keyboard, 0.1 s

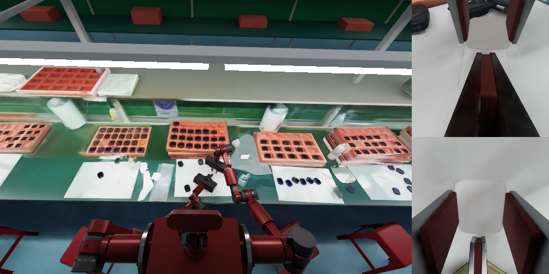R 99 1230 637, 0 100 0, 84 0 -54, 32. L 74 1241 600, 46 50 73, 85 0 -53, 0. Camera 1269, 2 78 62, 100 -2 0

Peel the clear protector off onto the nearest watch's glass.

R> a1 x5 L> f1
